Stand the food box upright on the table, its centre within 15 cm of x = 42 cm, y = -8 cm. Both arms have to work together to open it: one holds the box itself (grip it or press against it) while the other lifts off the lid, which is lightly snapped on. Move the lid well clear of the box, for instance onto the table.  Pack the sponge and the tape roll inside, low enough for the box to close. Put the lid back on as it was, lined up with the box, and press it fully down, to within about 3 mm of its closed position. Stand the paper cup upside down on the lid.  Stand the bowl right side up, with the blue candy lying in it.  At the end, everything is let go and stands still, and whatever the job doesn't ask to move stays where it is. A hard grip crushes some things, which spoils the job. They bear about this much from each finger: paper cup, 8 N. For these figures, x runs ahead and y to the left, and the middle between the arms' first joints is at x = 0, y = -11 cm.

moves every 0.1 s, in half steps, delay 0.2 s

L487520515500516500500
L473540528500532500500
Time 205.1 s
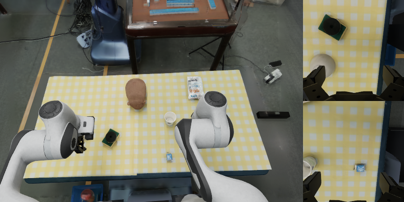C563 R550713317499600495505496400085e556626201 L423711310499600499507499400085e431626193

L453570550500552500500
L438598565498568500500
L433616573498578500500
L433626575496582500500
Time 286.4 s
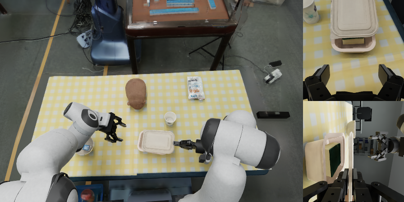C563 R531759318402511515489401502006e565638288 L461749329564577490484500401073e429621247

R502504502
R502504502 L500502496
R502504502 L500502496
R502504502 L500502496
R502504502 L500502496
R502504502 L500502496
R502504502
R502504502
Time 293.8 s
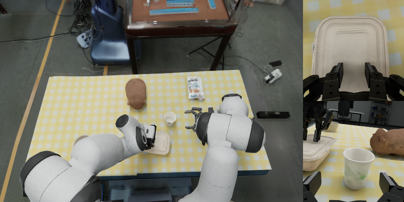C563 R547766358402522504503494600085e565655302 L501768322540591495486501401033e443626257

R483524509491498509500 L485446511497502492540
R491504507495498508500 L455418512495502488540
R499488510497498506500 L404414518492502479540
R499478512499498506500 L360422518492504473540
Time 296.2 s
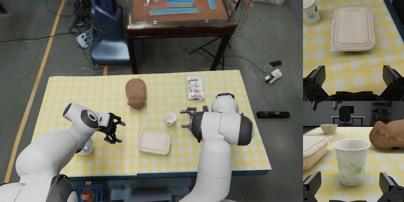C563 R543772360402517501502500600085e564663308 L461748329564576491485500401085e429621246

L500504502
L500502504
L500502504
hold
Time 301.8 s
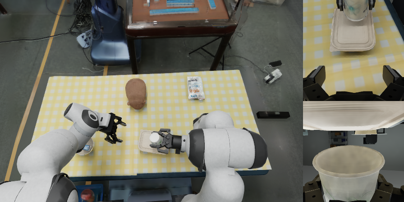C563 R498752322401506514486498401062e552633282 L461749329564576490485500401085e429621247

R499490514504500504500
R499490514
R501494512
R501498510
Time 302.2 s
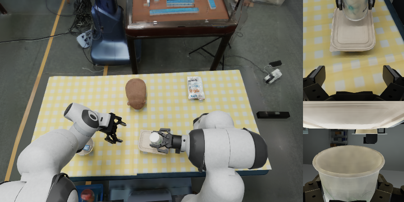C563 R498751323401505514486500401062e552633282 L461749329564576490485500401085e429621247

R501502506
R502504504
R502506500
R502506500
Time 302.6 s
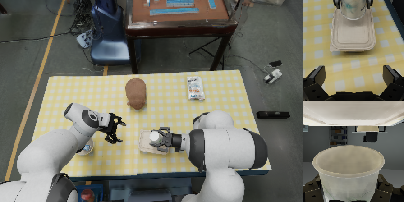C563 R498750324401504514486501401062e552633282 L461749329564576491485500401085e429621247

R502506500
R502506500
R502504500
hold
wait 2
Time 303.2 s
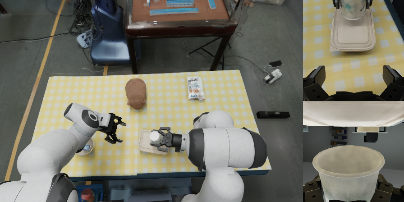C563 R498751324401504514486500401062e552633283 L461749329564576490485500401085e429621247

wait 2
R498512498
R498526496
R498536498
R498542498
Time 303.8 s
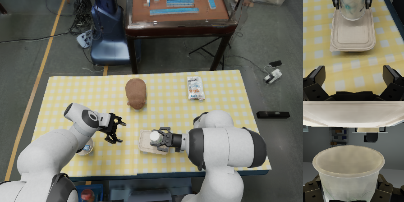C563 R498752324401504514486500401062e552634284 L461749329564576490485500401085e429621247

R498538498
R496532500
R496526502
R496520502
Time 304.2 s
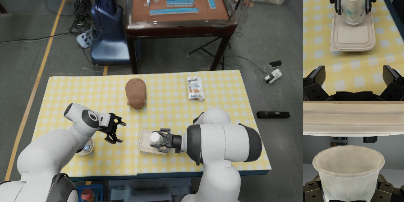C563 R499757324401504514486499401062e552637288 L461749329564576490485500401085e429621247

R496514502
R494508501
R494504501504502500524
R494502501504502500524
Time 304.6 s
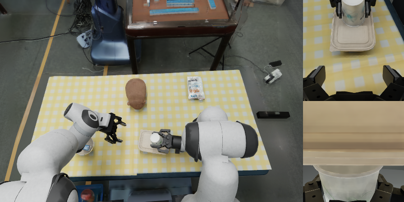C563 R499759324401504514486499401062e551639291 L461749329564576490485500401085e429621247

R496504502504502500521
R494502501502502500512
R496502502
R496502502
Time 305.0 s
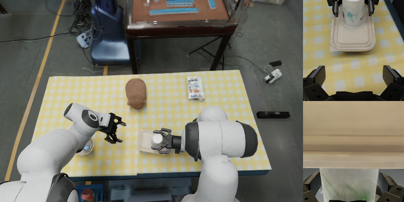C563 R498759324401504514486499401085e551640291 L461749329564576490485500401085e429621247

R516498499
R536496497
R561494493
R579490487
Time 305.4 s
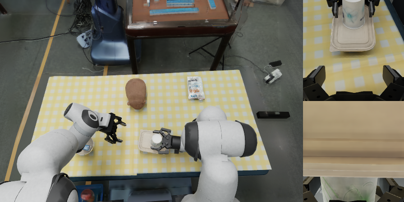C563 R498759324401504514486500401085e552640291 L461749329564576490485500401085e429621247

R598486480
R608484477
R613470476
R611458475
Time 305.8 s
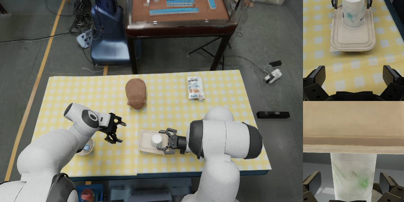C563 R510759323401504516484500401085e557640291 L461749329564576490485500401085e429621247

R590454478
R570450482
R539458485
R519466488498494500500
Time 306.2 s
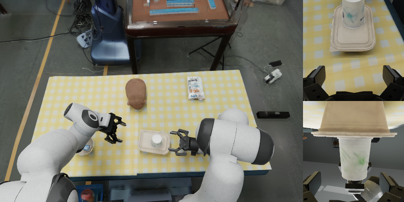C563 R525755321402503517483501402085e562639289 L461749329564576490485500401085e429621247

R507474489496494500500
R503480486496494500500
R503482484494494499500
R503482484494494499500
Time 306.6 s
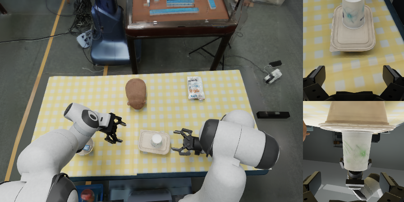C563 R527753321402503517483502402085e564637287 L461749329564577491485500401085e429621247

R505484488496496500500
R505486494
R502492496
R498496496
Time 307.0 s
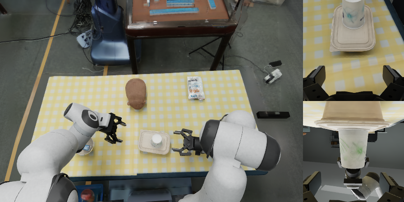C563 R527752320401504514486500401085e564636286 L461749329564577491485500401085e429621247

R499502494
R498504496
R500506498
R500506500
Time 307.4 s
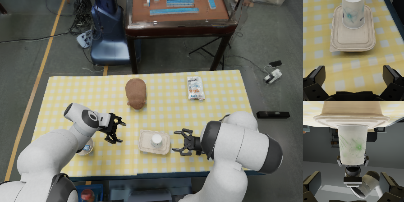C563 R527751319401503515485500401085e564635285 L461749329564577491485500401085e429621247

R502504502
R502504502
R502504502
R500504502
R500504502
R500504502
R500504502
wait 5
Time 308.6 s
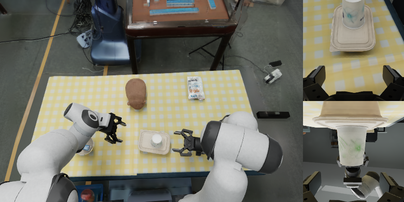C563 R527751319401504515485500401085e564635285 L461749329564577491485500401085e429621247

hold
hold
hold
hold
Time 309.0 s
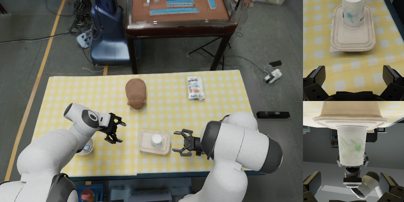C563 R527751319401504515485500401085e564635285 L461749329564577491485500401085e429621247

hold
hold
hold
hold
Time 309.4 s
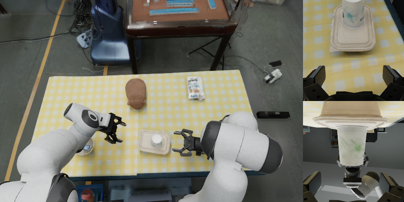C563 R527751319401504515485500401085e564635285 L461749329564577491485500401085e429621247

done
